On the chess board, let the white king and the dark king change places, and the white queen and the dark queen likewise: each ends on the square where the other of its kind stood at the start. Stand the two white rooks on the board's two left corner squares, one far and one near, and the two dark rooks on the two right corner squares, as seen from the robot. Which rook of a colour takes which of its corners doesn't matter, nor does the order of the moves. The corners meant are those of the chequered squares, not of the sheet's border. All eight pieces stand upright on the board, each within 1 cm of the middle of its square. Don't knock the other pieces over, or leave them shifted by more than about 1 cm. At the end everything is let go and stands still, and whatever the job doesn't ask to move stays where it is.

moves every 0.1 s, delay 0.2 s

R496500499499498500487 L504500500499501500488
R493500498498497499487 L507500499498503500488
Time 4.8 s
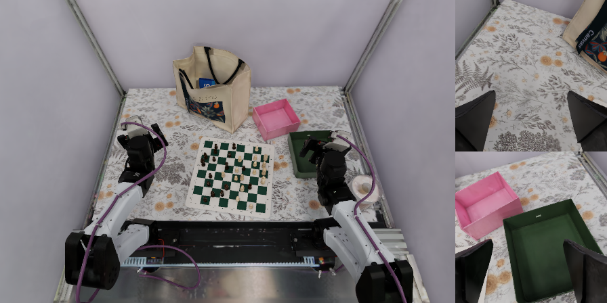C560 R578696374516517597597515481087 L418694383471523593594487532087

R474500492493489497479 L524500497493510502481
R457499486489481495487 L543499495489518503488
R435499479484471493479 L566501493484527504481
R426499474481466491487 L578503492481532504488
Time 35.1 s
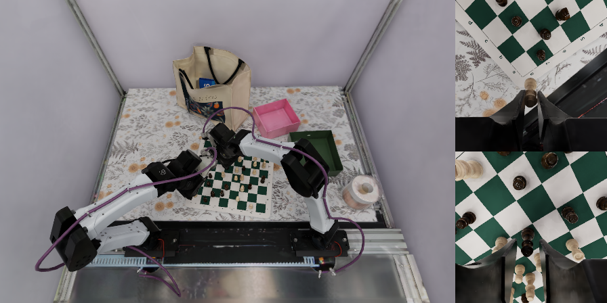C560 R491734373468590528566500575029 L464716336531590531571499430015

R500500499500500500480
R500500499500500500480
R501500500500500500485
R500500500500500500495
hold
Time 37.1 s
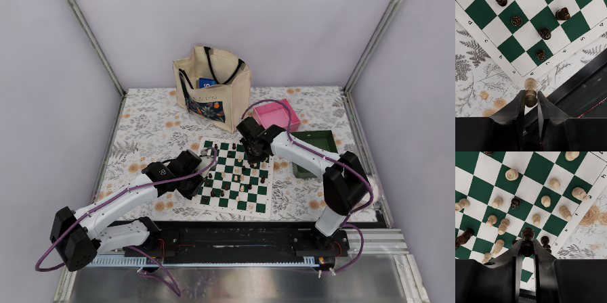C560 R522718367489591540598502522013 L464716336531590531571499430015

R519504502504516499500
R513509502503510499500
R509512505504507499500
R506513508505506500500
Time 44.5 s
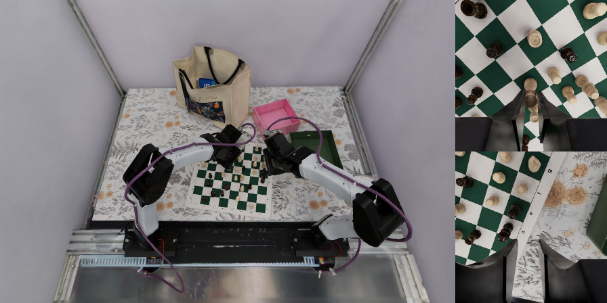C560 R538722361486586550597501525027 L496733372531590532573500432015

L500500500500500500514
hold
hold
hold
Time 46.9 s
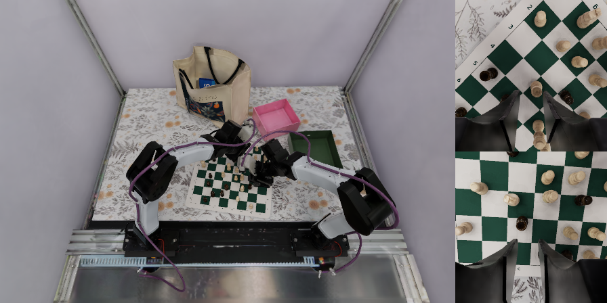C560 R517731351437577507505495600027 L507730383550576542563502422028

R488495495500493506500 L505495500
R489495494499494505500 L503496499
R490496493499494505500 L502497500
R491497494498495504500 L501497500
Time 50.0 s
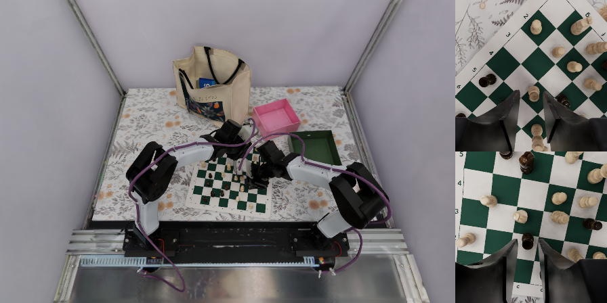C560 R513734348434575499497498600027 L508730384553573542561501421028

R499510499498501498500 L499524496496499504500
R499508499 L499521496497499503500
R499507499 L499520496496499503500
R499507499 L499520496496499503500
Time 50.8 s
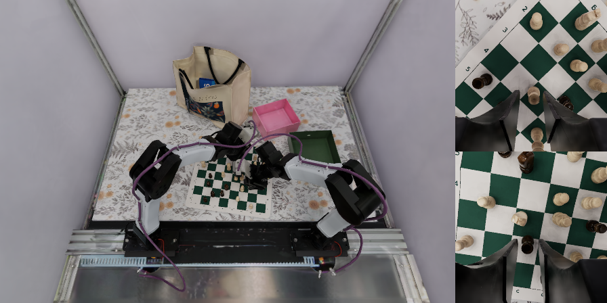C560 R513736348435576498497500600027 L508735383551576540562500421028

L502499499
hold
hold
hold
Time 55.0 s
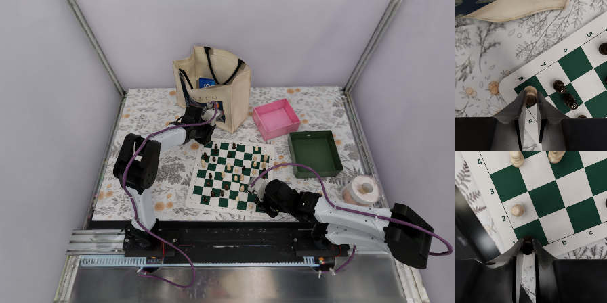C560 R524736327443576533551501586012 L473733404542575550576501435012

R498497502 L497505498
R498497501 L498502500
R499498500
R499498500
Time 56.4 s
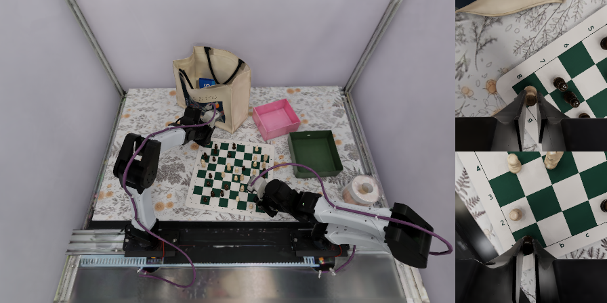C560 R523735328443574534551500586012 L472735403543576549575500434012

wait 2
R501502501 L499501501
R501503502 L499503501
R501505502499500499490 L499506501
R501507502498500498490 L499507501
R501507502 L499506501
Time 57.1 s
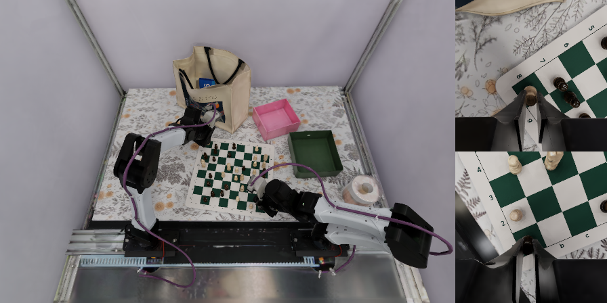C560 R523735328443574534552500586012 L472735403543576548575500434012

R499504502 L499504501
R498501502500499501517 L498503500500500500517
R498500502500499501517 L498502499500500500517
R498500502500499501516 L498502499500500500516
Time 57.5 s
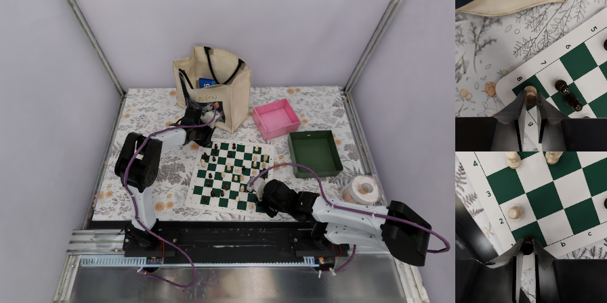C560 R524737328445576533552500586013 L473736404543576549575500434012

R498500502 L498502499
R498500502 L498502499
R498500501 L498501499
hold
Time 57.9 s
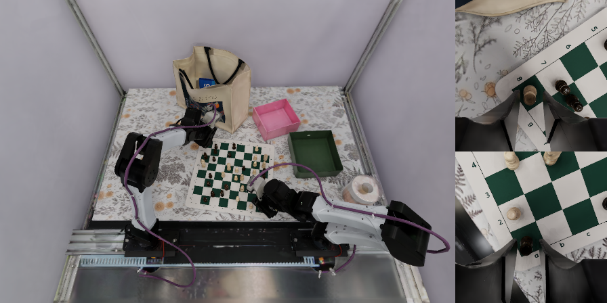C560 R524737328445576534552500585028 L472737404543576549575500434028

R499496500 L499495500
R500493500 L500489500
R499479499499499498500 L501470500
R501468497498499496500 L501451500
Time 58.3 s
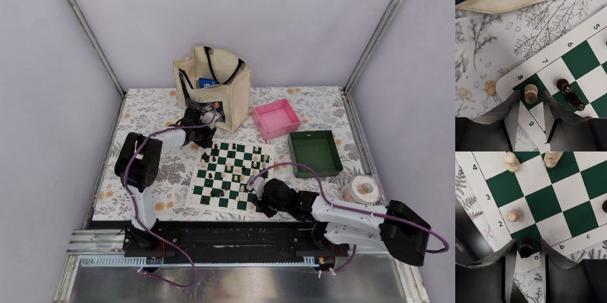C560 R523736329443575534551500586028 L472737404543576549575500434028

R500464492494497490500 L504436496
R502469486491496484500 L508424492
R508489483489496481500 L517439469502501500500
R513505480489496481500 L523460449499500501500
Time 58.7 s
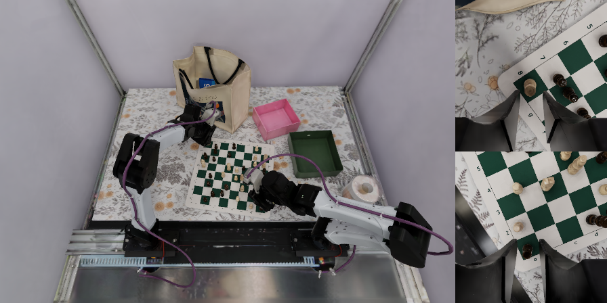C560 R518721332442574534551500586028 L472727403543577548575499434028

R519516482491498484500 L533480427496501503500
R518512485494498489500 L535494414494500504500
R512506489496499493500 L530500418494498504500
R509504491497499495500 L526501428496496503500
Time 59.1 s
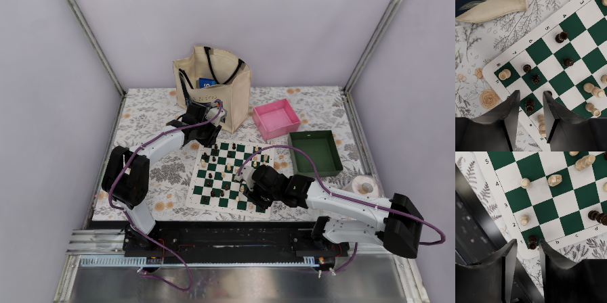C560 R519721329451583526548501587028 L482719386545577545571500429028

R508504492498499496500 L516514450498494502500
R507504492498499496500 L508528468499493502500
R506503493498499496500 L501528487501493501500
R505502496 L501519499503493500500
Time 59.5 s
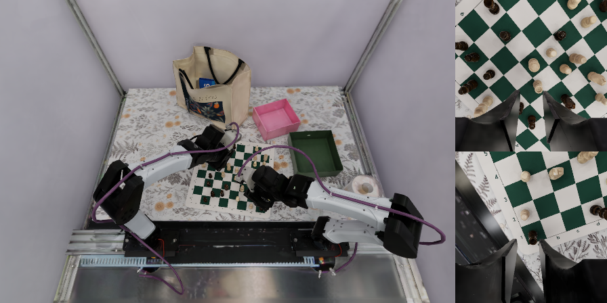C560 R520722328453585525548501588028 L490724365543581539569498427028

R503501498 L505506506504495498500
L506500506504496498500
L505498503503497499500
L504498501502497500500
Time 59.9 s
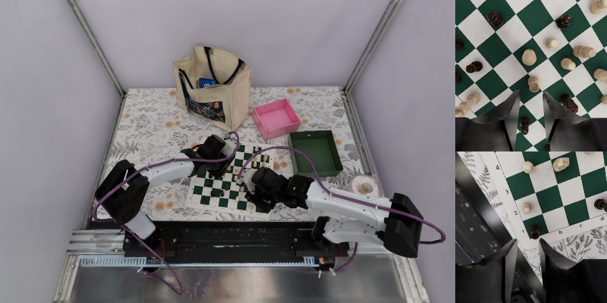C560 R521723326455586523547501588028 L489729364542581541571498430028

L502500500
L502500499
hold
hold
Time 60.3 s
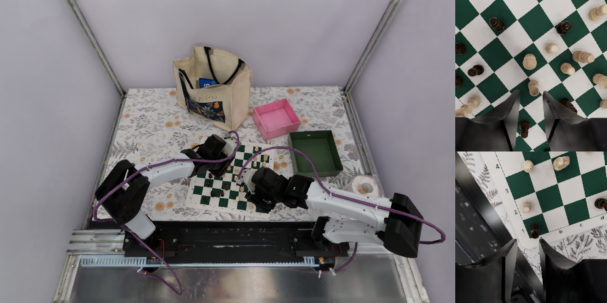C560 R521723326455586523547501588028 L490729365542580543572499431028

hold
hold
hold
hold
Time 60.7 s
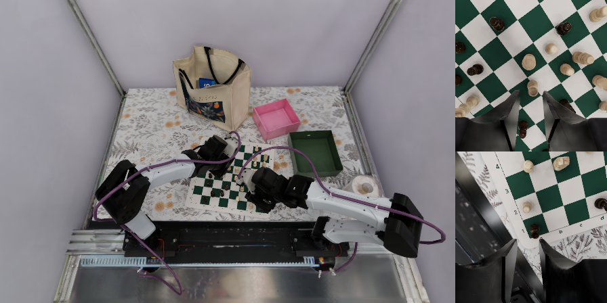C560 R521722326455586523547501588028 L490729365541580544574500432028

hold
L501503499
L502506499499501501500
L502511499498501502500
L501514499497501502500
L501512499
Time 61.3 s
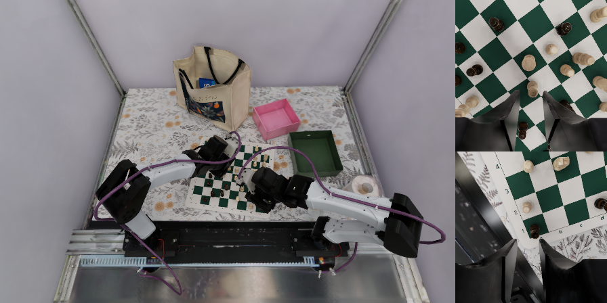C560 R521722326455586523547501588028 L490731365540581543573500432028

L501508500499500501500
L501507501
L501506500499500501500
L500508500
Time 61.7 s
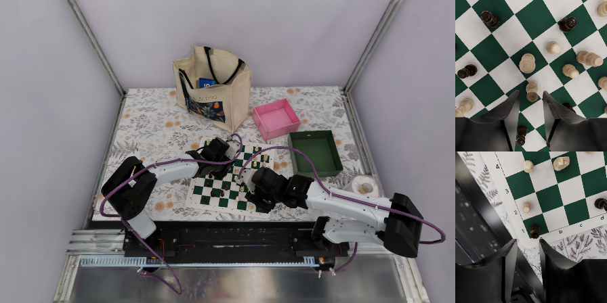C560 R521723326455586523547501588028 L490734364539583541573500432028

L500508500498500501500
L500506500
L500503500
hold
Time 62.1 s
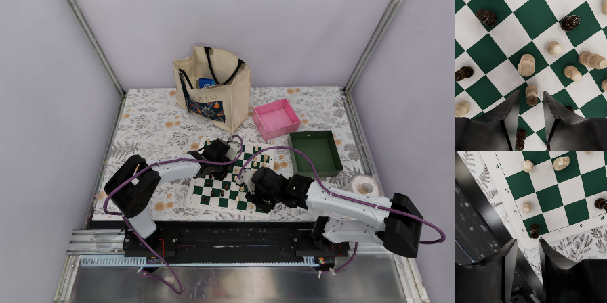C560 R521722326455586523547501588028 L490737364537584540573500432028

hold
hold
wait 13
L501499500500500500479
L501499500500500500479
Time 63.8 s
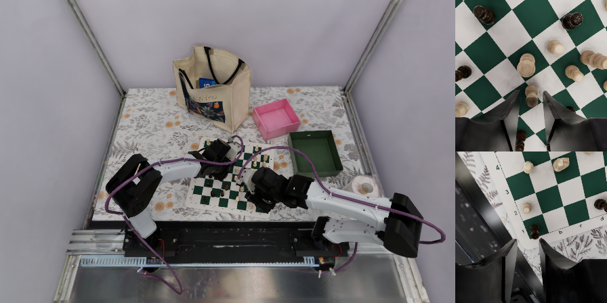C560 R521722326455586523547501588028 L490737364537584540573500432028

L501499500500500500485
L500499501500500500495
L500499501500500500495
L500499501500500500495
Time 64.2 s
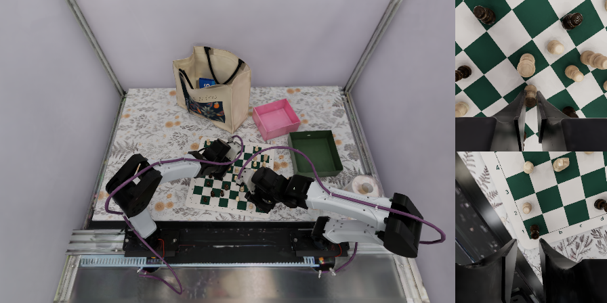C560 R521722326455586523547501588028 L490737364537584540573500432012

L501495500
L501491500
L498476498
L494462495
R499500504 L482455484
R498500507500501501500 L471455473501500499490
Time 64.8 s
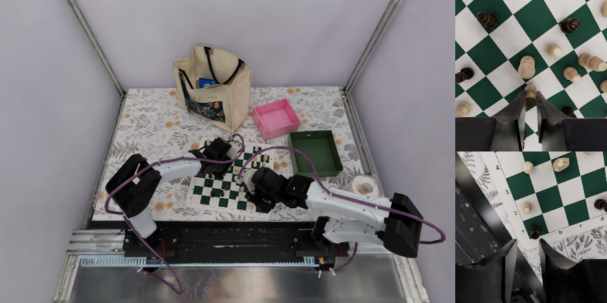C560 R521722326455586523547501588028 L490733365537584539573500432012

R493499524501503501500 L453475457
R488499540502504502500 L440498444498499502490
R482498562503506502500 L433524439496499505490
R477498574503506503500 L435535442496499505490
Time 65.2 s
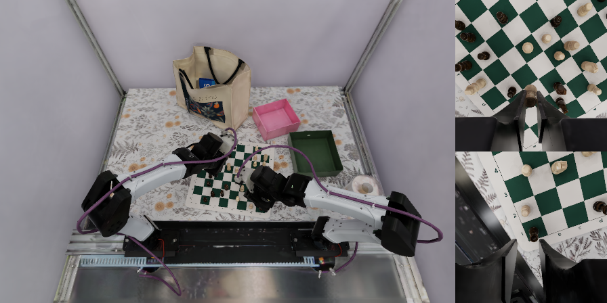C560 R519723331456587524550501587028 L482718357542579545573499432012

R474496581504505504500 L450540457497499504490
R473495583505505504500 L462541468497500503490
R473495581505504504500 L478539482497501503490
R474496580505505504500 L488535491498501503490
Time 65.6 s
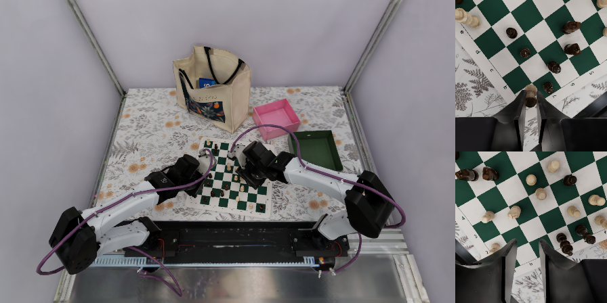C560 R512723355458586530559501581028 L466726341540580544575499434012

R476502580504505504500 L496523498
R479507580503506503500 L499516500
R482513571503506502500 L499511500
R485517562502505502500 L497511498
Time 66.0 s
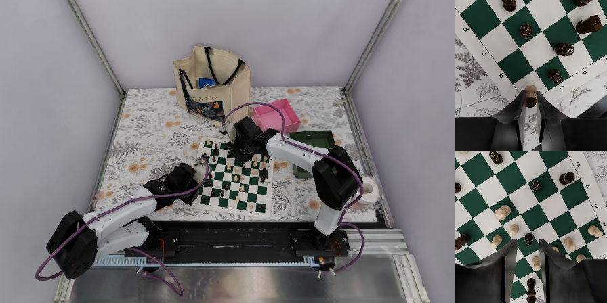C560 R502724381457583536565500576028 L464733340539582543575499434012

R492515540501503501500 L496512497
R497509526 L495512496
R501503512 L494512495499502503490
R502498507 L494512495499501503490
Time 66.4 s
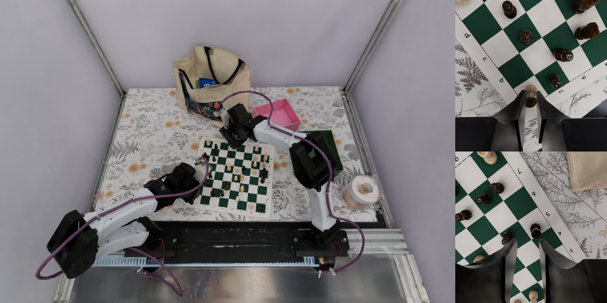C560 R498730396458582539568500573028 L464733340540581544575499434012

R503498504 L494510495
R504500503 L497506498
R504500503
R504500503
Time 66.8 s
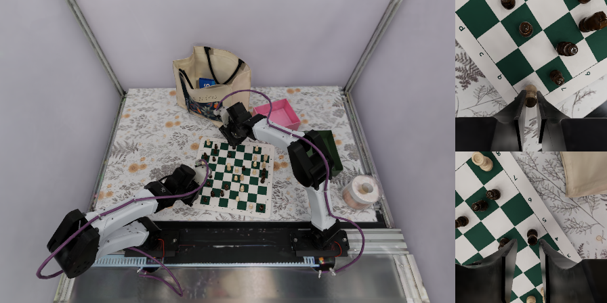C560 R497729397458582540568500573028 L463735339538582542575499434012

R504500503
R503500502
hold
hold
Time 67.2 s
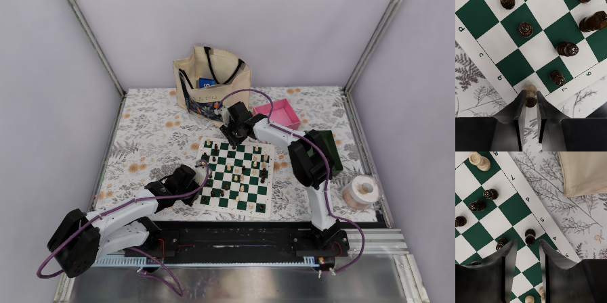C560 R498729398458582540569500573028 L463736339539582543574500433012

hold
hold
R500503500 L499501499
R500507500 L498502498
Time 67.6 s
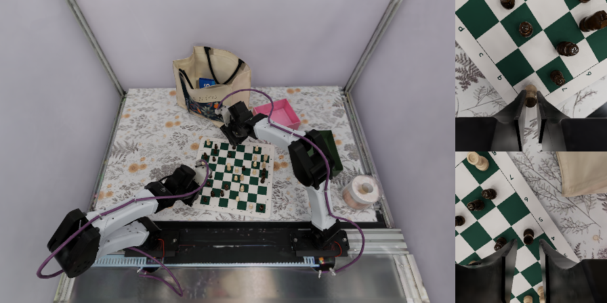C560 R498729398458581540568500573028 L463736339539582542574500433012

R500512499499501499500 L498503498
R501517499498501498500 L499502499501500499490
R502519498497501498500 L500501501
R502519498497501497500 L501499502
R501515499 L501499502
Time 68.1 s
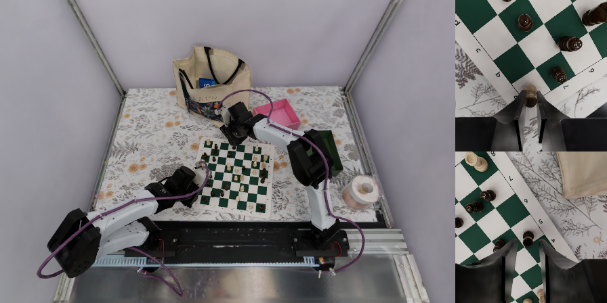C560 R498732399458582539568500573028 L462737338538583542574500433012

R501511499
R501510500
R501510500499501499500
R501510499
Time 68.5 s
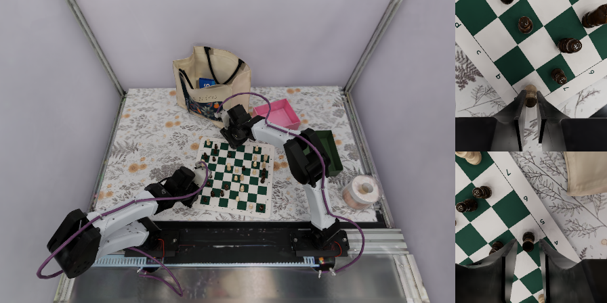C560 R498735398459583537568501573028 L463737338539582543574500433012

R502510498
R502507498
R501503499
R501503499
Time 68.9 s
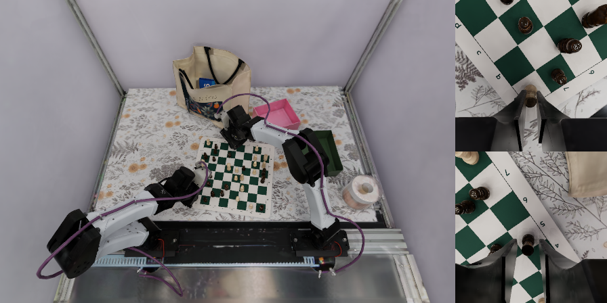C560 R498737398460584537568501573028 L463737338539582543574500433012

R501503499
R501503499
R501503499
R501502499
R501502499
R501502499
R501502499
R501502499
R501502499
R501502499
R501502499
R501502499
R501501499
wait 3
R500500499500500500479 L501500500500500500514
R500500499500500500479 L501500500500500500513
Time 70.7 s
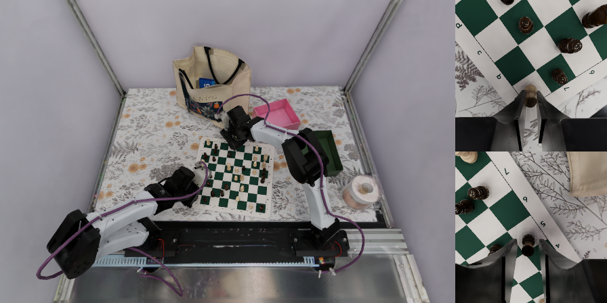C560 R498738398460584536569501573028 L462737339539581543574500433012

R500500500500500500485 L501500500500500500512
R500499500500500500495
R500499500500500500495
R500499500500500500495
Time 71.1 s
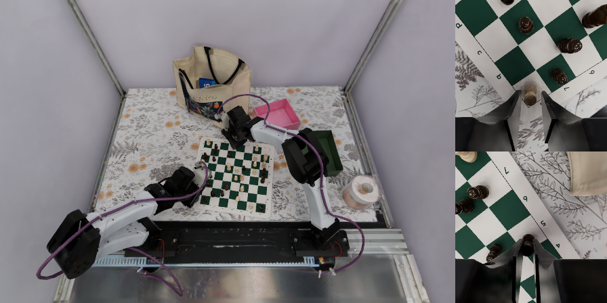C560 R498738398460584536569501573013 L462737339539581543574500433024

hold
R503495499500502500490 L501497500
R505491498500503500490 L500493500
R518474493501512500490 L499475501
R531458487501521500490 L499457501
R550446484501533500490 L490434508501494498500
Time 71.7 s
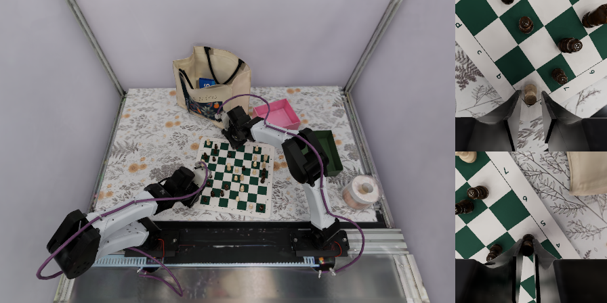C560 R499738398461584537570502571013 L462737338538582542574500433024

R560435488503541501490 L478424512501488499500
R569448496504547501490 L453436517499477501512
R574469499503550500490 L438450519498469502512
R568492501500546499490 L433476518496467502521
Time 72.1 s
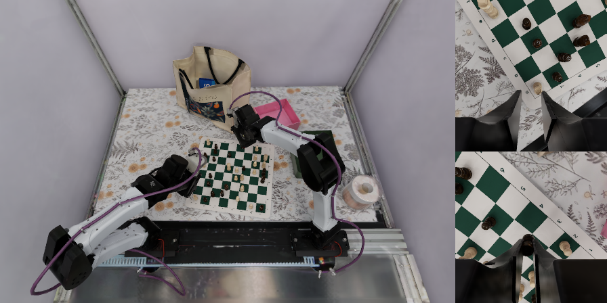C560 R513723394474583549589502545013 L459712346538576553581500442027

R561504502499540498490 L439490517496469501513
R542506502500528499490 L459497511497479500520
R527505502501519499490 L476497508499487500512
R514508501502511499490 L491495505500494500509
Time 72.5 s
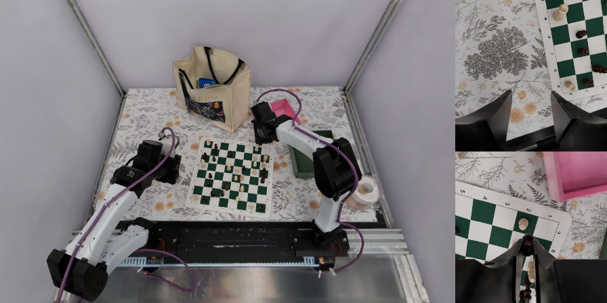C560 R531724395496584554600501506013 L439707352517577561596500473050

R507510503503506499490 L497495503
R505515503503504499490 L499494502
R503517504503502499490 L499494502
R502517505503502499490 L499494502
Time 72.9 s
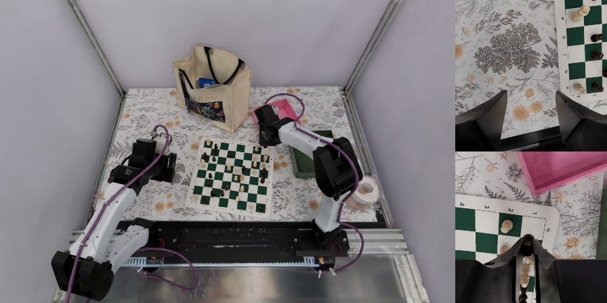C560 R534728394500585553600501499013 L437707353515578561597500476058

R502517506503501499490 L499494502
R502512506503502499490 L499495502
R502508506503502499490 L499497501
R502503506503501499490
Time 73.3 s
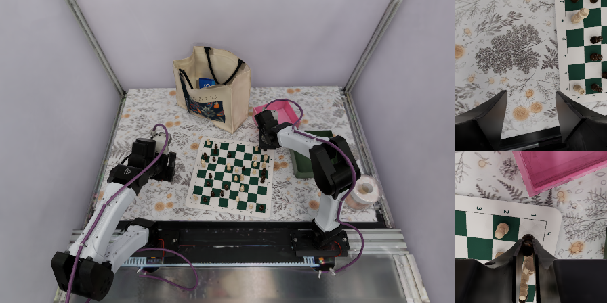C560 R535735393500585553600501498013 L437706353515577562597500477058

R502501505503501499490
R503501504
R503500503
R503500503
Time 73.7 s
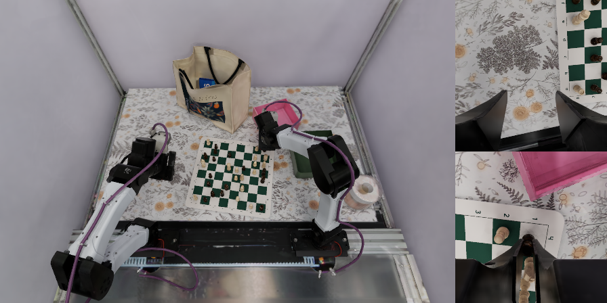C560 R534736394500584554600502498013 L437706353514578562598500478058

R503500503
R503500502
R502500501
hold
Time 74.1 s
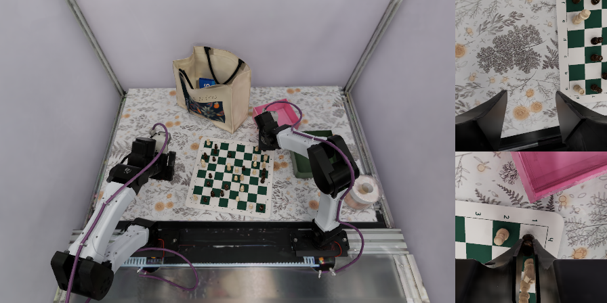C560 R535735395500583555600501497013 L437706353514578562598500478058

hold
hold
hold
hold
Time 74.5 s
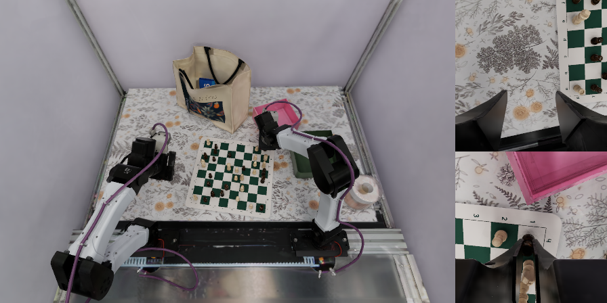C560 R535735395502583556600500497013 L437706353514578562598500478058

R502501500
R505503500
R505505499
R504506500
R502504501
R500501502
